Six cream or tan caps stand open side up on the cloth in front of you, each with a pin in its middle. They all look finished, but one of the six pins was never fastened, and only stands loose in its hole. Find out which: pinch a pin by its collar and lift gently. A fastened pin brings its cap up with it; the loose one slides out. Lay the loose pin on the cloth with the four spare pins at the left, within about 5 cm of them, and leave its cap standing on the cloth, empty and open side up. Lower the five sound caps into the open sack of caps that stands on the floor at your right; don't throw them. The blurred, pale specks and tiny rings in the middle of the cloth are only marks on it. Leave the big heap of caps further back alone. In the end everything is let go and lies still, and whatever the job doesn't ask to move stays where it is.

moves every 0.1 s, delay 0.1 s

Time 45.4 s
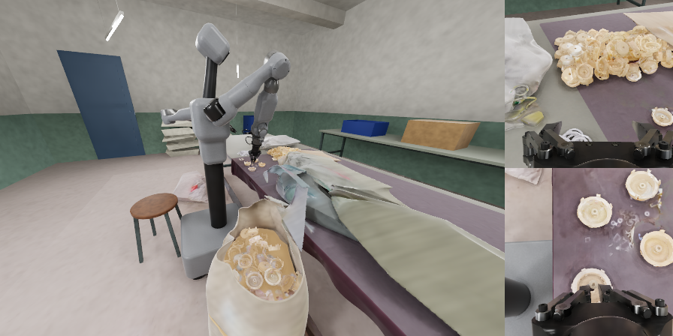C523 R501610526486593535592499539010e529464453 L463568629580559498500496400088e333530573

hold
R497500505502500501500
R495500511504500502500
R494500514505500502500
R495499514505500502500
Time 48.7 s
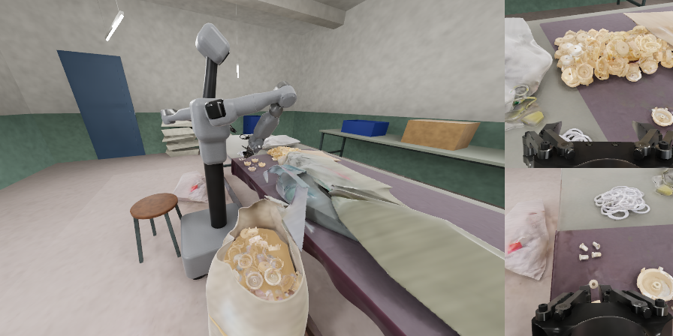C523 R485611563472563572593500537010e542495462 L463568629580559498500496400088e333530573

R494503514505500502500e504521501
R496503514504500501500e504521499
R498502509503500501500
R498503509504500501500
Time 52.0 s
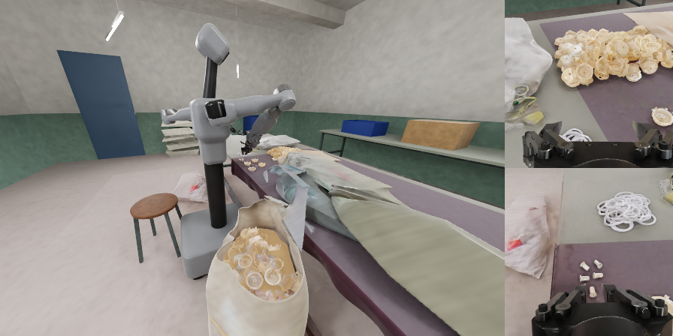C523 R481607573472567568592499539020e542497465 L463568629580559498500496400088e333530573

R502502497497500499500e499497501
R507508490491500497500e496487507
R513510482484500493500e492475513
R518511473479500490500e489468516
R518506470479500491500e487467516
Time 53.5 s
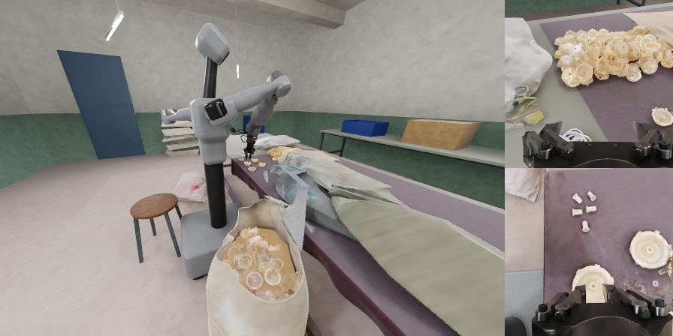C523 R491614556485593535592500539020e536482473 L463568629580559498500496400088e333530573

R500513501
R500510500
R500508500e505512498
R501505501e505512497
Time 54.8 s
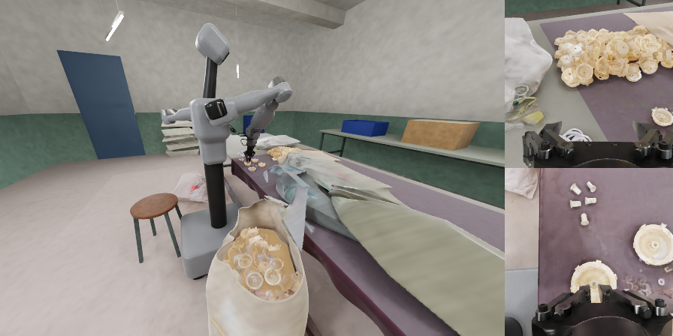C523 R491619556486593534592500539010e538487474 L463568629580559498500496400088e333530573

R500489500
R501485500
R502479490
R505475480
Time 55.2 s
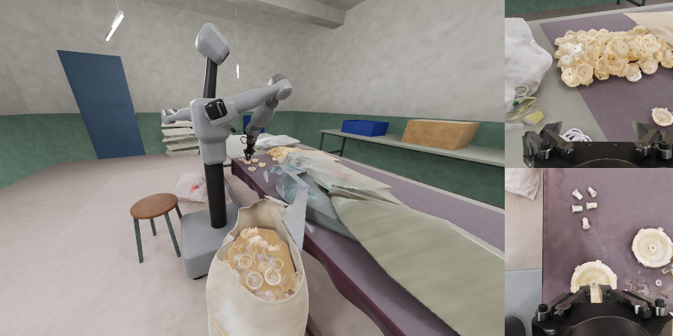C523 R491614555486593534592500539010e537484471 L463568629580559498500496400088e333530573

R507471468500499500500
R508468460
R509468456e476455455
R508469455500499499500e469453456
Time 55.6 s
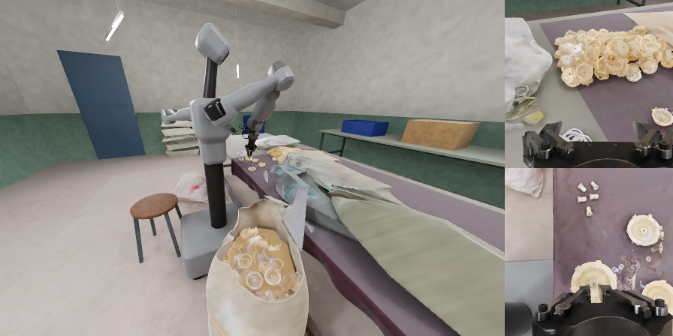C523 R494602542485593534592501539010e533473454 L463568629580559498500496400088e333530573

R510469455
R509468456499499499500
R509469456e458474444
R510469457e451476445
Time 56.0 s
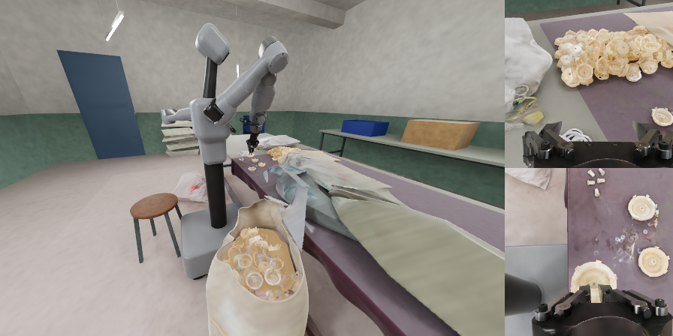C523 R497589523485593533591501541010e520459431 L463568629580559498500496400088e333530573

R511470456
R510470457
R510470457500500499500e441497449
R511469457e437498458
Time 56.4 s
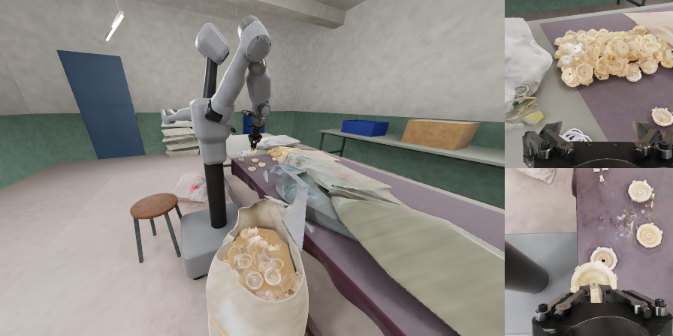C523 R501577504484593532591501542010e499455407 L463568629580559498500496400088e333530573

R513469457
R513469458501500499500
R514469458
R515469458
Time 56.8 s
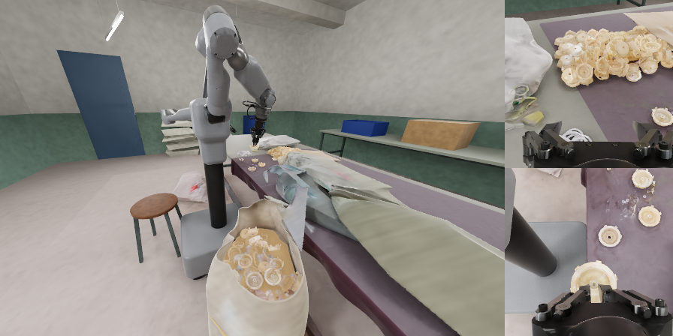C523 R504564485483594531590502544010e474457391 L463568629580559498500496400088e333530573

R515469457500501498500e448501494
R515469457e452496501
R514469456
R514469455500500498500
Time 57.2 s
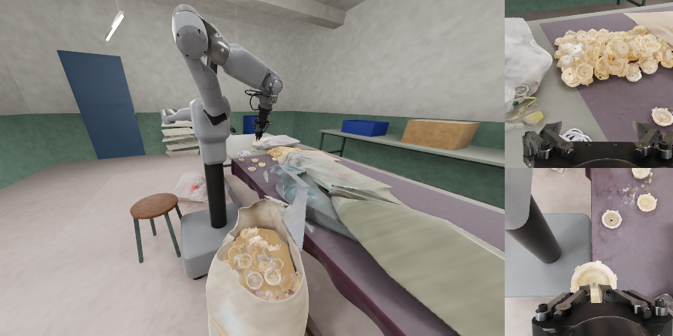C523 R508552467484594531590501544010e455457388 L463568629580559498500496400088e333530573

R511482474e481494508
R507494493e493491509
hold
hold
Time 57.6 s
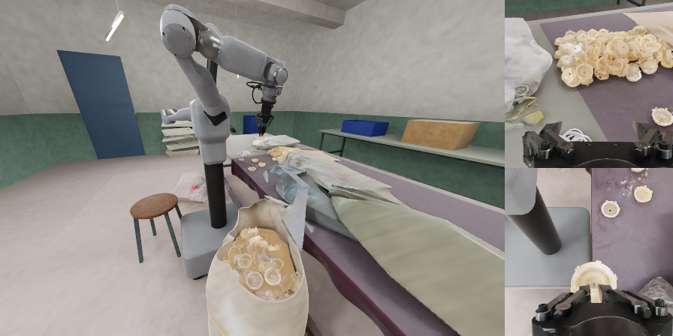C523 R512546458485594531590500544010e447457389 L463568629580559498500496400088e333530573

hold
R504501498501501500500e501500500
R513503489501503499500e501500499
R524506477502506499500e502501499
R533510463502509498500e503502498
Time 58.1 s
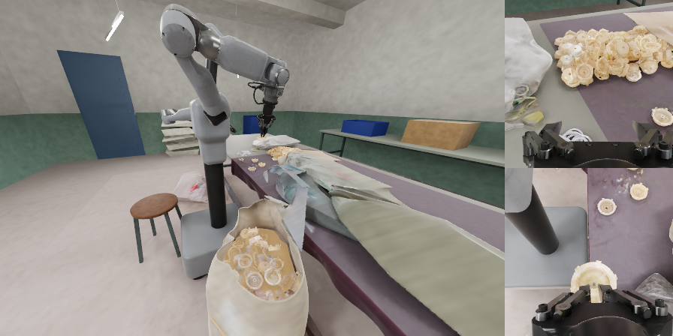C523 R515547455487594532591499542010e447457389 L463568629580559498500496400088e333530573

R537516448501512498500e504503497
R536522433500514498500e504503497
R530529419499515499500e505504496
R518535407497515501500e506504496
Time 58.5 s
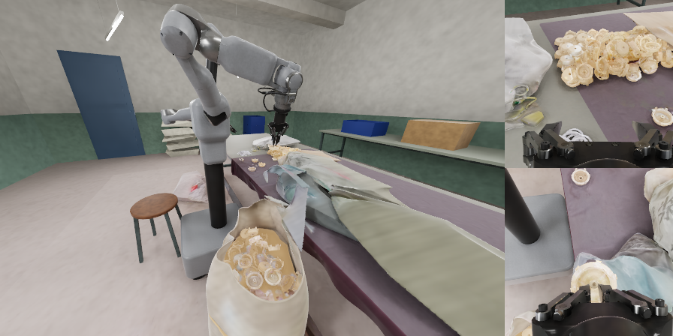C523 R528553436494593535596496529010e448457388 L463568629580559498500496400088e333530573

R503539400495515502500e506504496
R488539396493515503500e504503497
R473537399492513505500e504503497
R462533406492511506500e505504497
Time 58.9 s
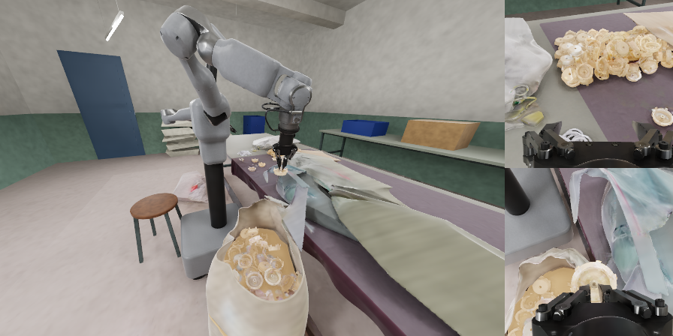C523 R529571391498596528600500507010e451459387 L463568629580559498500496400088e333530573

R457528418492509507500e505503497
R458520433493507506500e504503498
R465513451495505505500e502502498
R477507471497503503500e502501499
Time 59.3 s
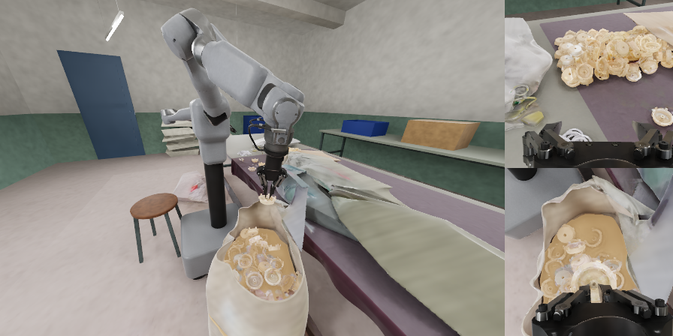C523 R514580362493598520600508496010e452460386 L463568629580559498500496400088e333530573

R492503489e501501499
R498501497
hold
hold
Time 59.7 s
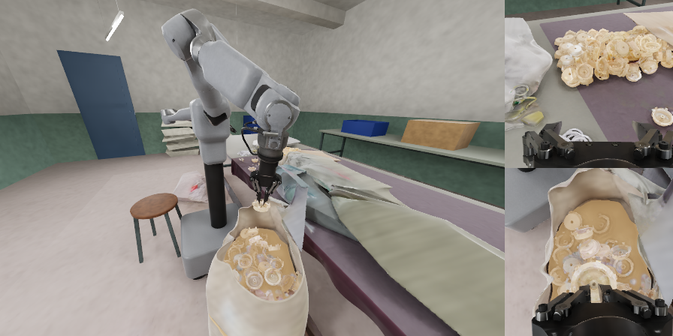C523 R509582355491598517599510493010e453460386 L463568629580559498500496400088e333530573

hold
R499506500
R498512500
R497515500
R497515500e495512492
R498514500e494513491
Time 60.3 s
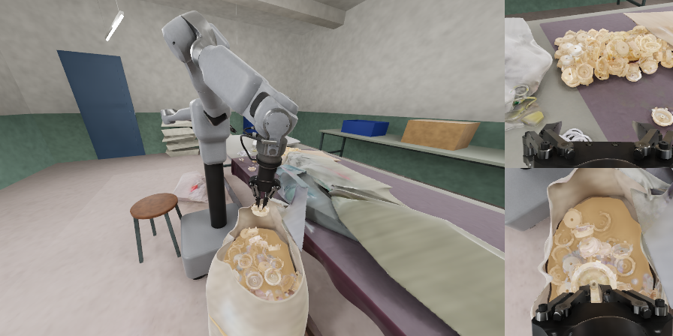C523 R508587354491598517599510493010e453462384 L463568629580559498500496400088e333530573

R499514502
R498514501
R497514501
R497514501
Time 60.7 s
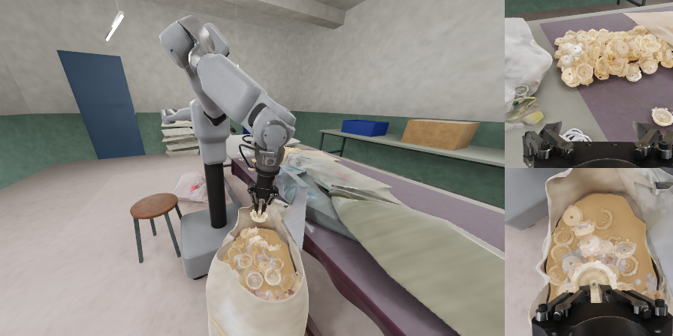C523 R507592354491598517599510493010e452466382 L463568629580559498500496400088e333530573

R497515500e497511493
R498515500e497512493
R499514501
R498514500
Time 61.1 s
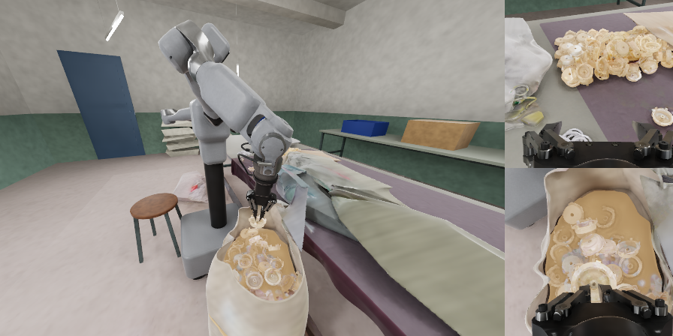C523 R506599354491598517599510494010e452470379 L463568629580559498500496400088e333530573

R497514499
R498514499
R498514499
R498514499
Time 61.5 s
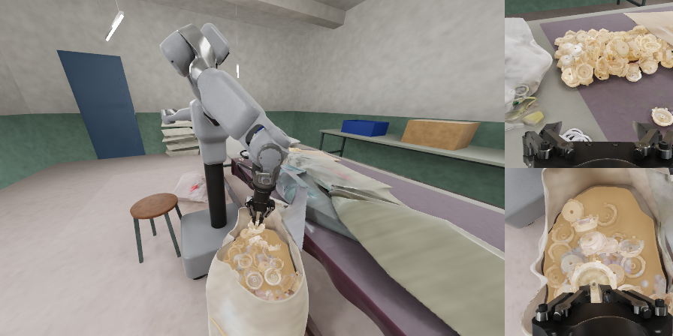C523 R505604354491598517599510494010e453472378 L463568629580559498500496400088e333530573

R497514499e499510495
R498514499e499511495
R499514500
R498514499
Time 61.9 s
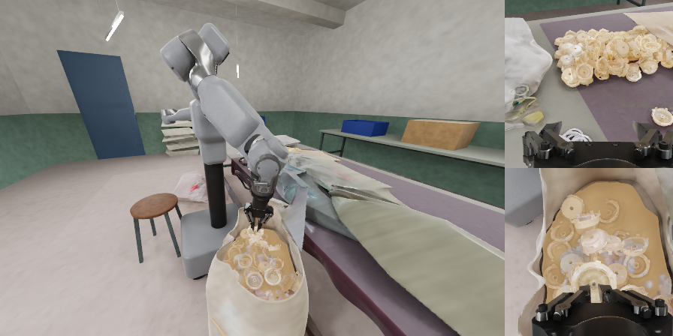C523 R504610354491598517599510494010e454475376 L463568629580559498500496400088e333530573

R498514499
R498514499
R498514499
R498514499
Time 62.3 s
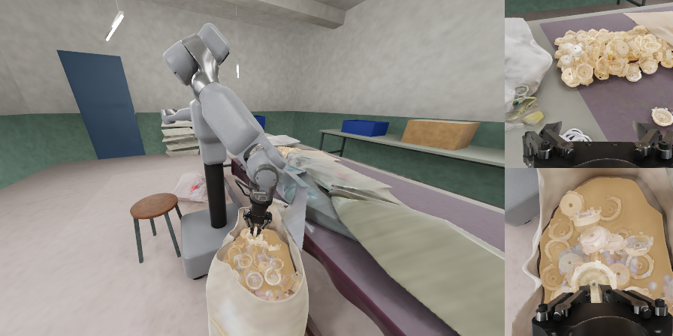C523 R503616354491598517599510494010e456478375 L463568629580559498500496400088e333530573

R498514499
R498514499
R498514499
R499514499
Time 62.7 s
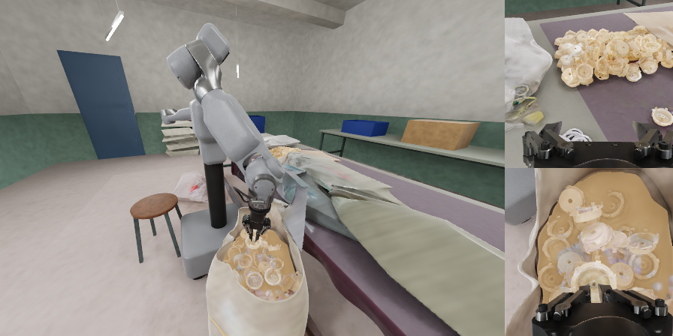C523 R502622354491598517599510494010e458481374 L463568629580559498500496400088e333530573

R498514499
R498514498
R498515498
R499515499
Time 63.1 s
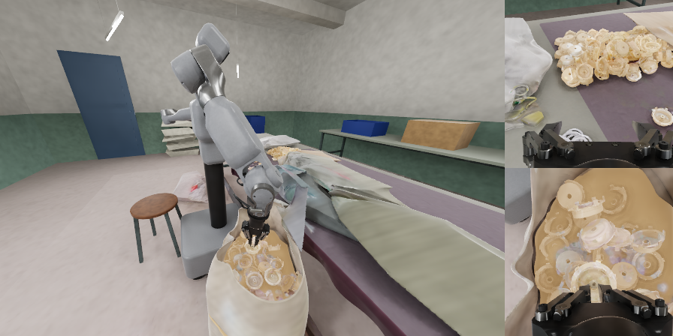C523 R502628354491598517599510493010e461484373 L463568629580559498500496400088e333530573

R499514499e503510497
R498513499e502510497
R499514499
R499515499
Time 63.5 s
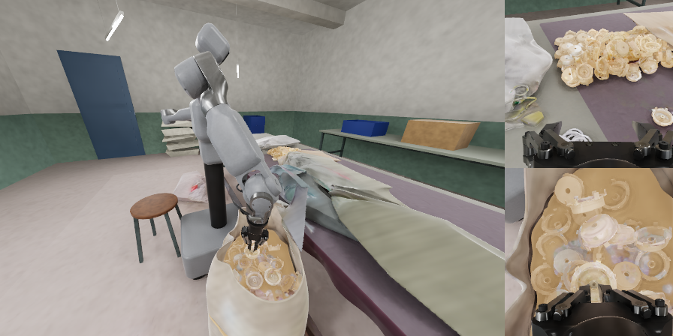C523 R501634354491598517599510493010e463488372 L463568629580559498500496400088e333530573

R500514499
R499514498
R499514498
R499514499
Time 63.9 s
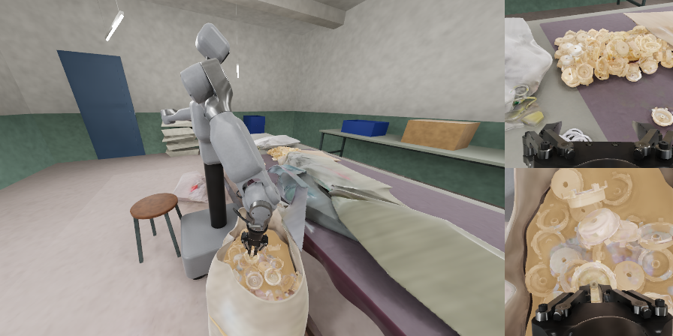C523 R501640354491598517599510493010e467491371 L463568629580559498500496400088e333530573

R500514500
R500512500
R500510500
R501505500500501500511
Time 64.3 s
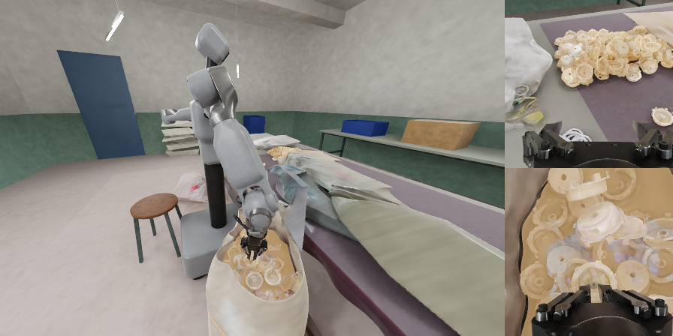C523 R500645353491598517599511494010e470494371 L463568629580559498500496400088e333530573

R501501500500501500511
R501500499500500500508
hold
hold
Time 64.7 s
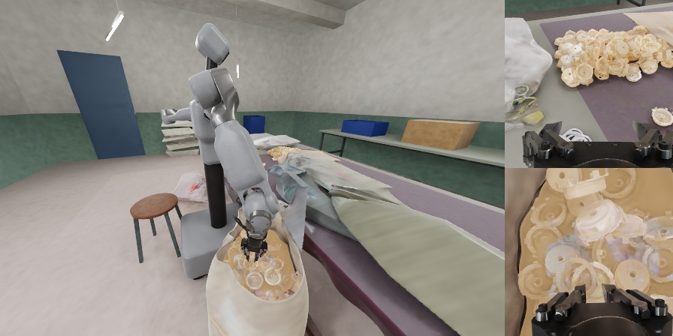C523 R501646353491598517599511493020e471495371 L463568629580559498500496400088e333530573

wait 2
R503488503500499500500
R506476505501498500500
R509464513501496499500
R510457521501494498500
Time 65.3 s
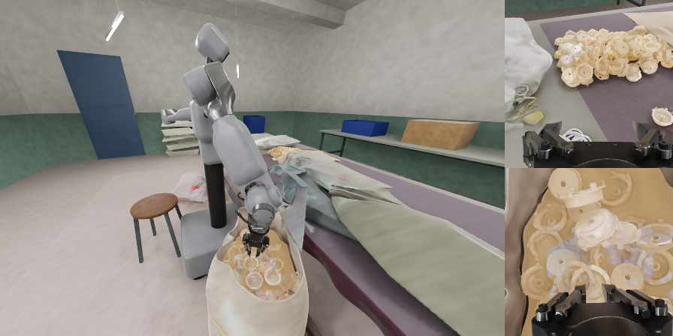C523 R502639355490598518599511495020e467491371 L463568629580559498500496400088e333530573

R510455529502494498500
R508457533502495499500
R507459536502494499500
R506460538502494499500
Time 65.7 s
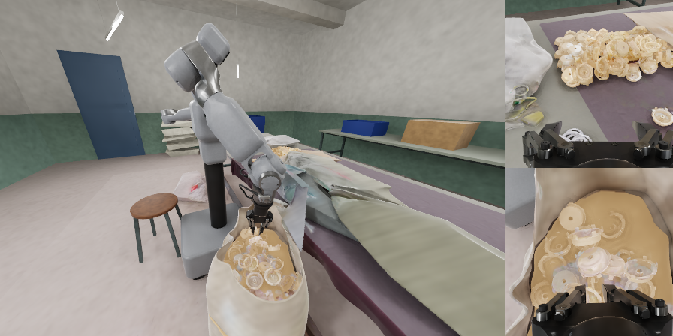C523 R506621366490598519600509503020e455481374 L463568629580559498500496400088e333530573

R505461539502494499500
R504462540502494498500
R503463541502494498500
R503464541502494499500
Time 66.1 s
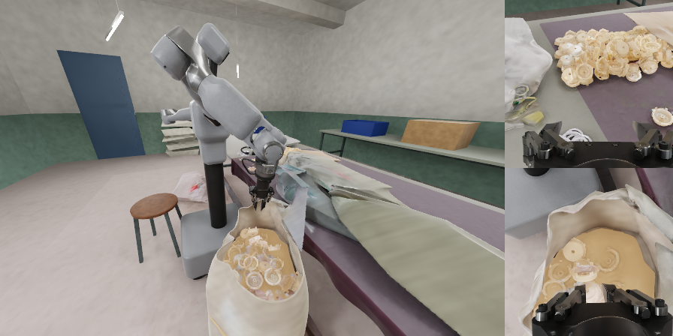C523 R507604381491597521599507511020e446473378 L463568629580559498500496400088e333530573

R503464541502494499500
R502465541502494499500
R502466542501495499500
R502466542501494499500
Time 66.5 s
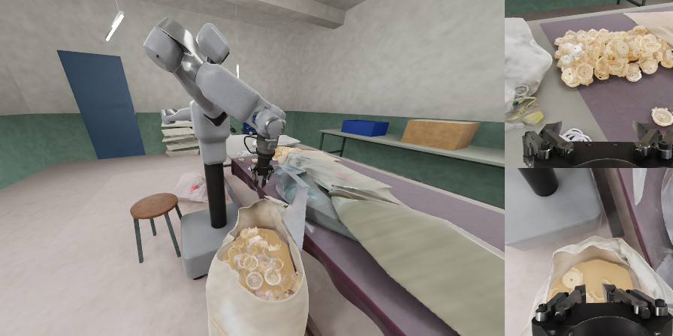C523 R509589398491597523598505519020e439468383 L463568629580559498500496400088e333530573

R501466542502494499500
R501466541502494499500
R501467541501494499500
R501468542501494499500e500482514
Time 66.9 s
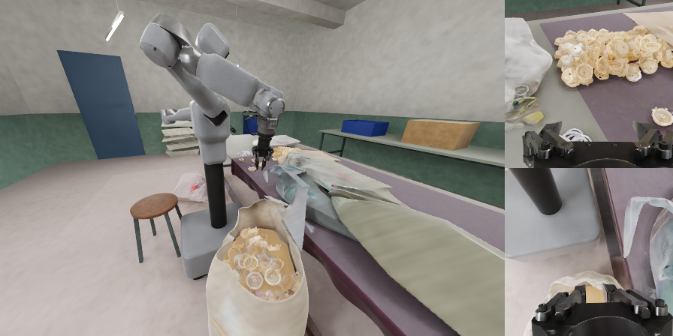C523 R509575416490596525596503527020e435464386 L463568629580559498500496400088e333530573

R501468542501494499500e502478517
R500469540500494499500
R500469541501494499500
R500469542501494499500e504482515
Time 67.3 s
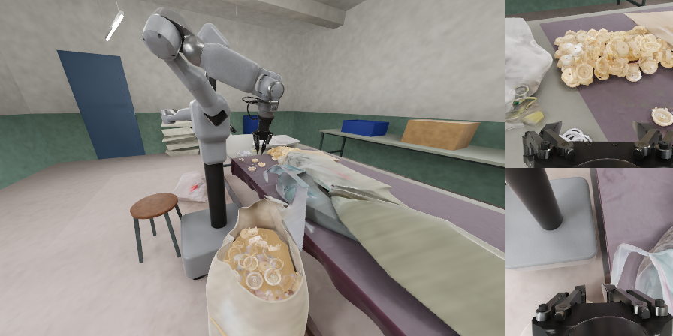C523 R510562431490596526594501533020e435458391 L463568629580559498500496400088e333530573

R500482523500496499500e503484514
R500496504
hold
hold
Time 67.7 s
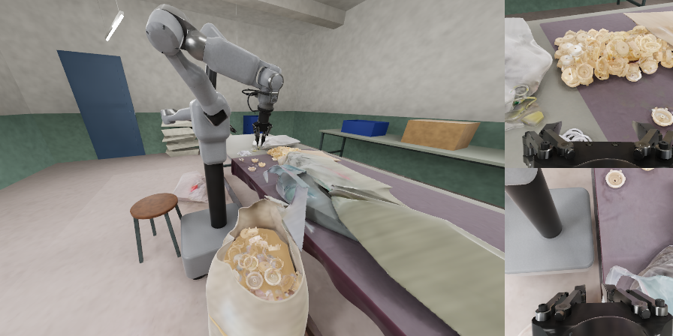C523 R509554442489596527592500538020e436454394 L463568629580559498500496400088e333530573

R502500501e502498502
R507499502499501499500e506493505
R514498505498502498500e511487510
R521497508497503498500e518482514
R527497512496503497500e525478519
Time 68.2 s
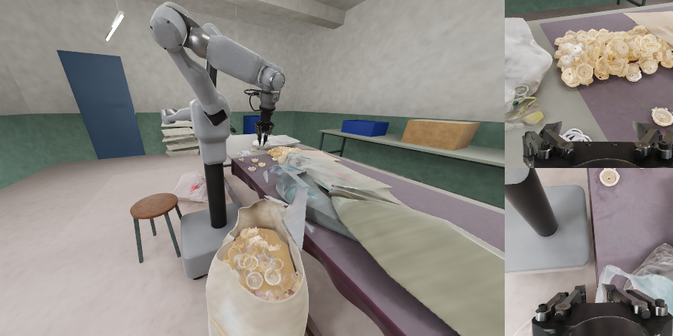C523 R514554444492596525593498536020e440450398 L463568629580559498500496400088e333530573

R533498516496502496500e530475524
R536501522496501496500e538474529
R539505529495501496500e545475533
R540510536495500496500e551478536
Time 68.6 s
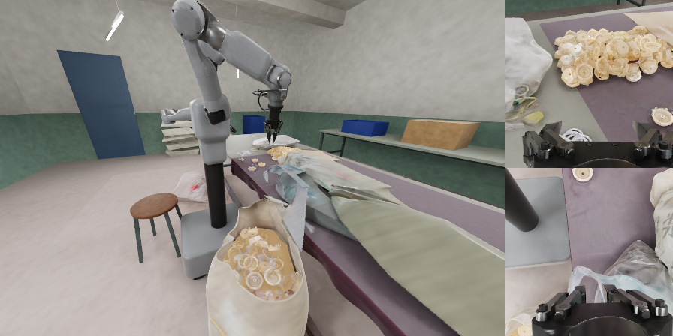C523 R528554452498598521594494534020e453441408 L463568629580559498500496400088e333530573

R540516544496498496500e556483540
R536524553498497497500e561489543
R530532560499497498500e564496544
R522539566500496500500e566504545
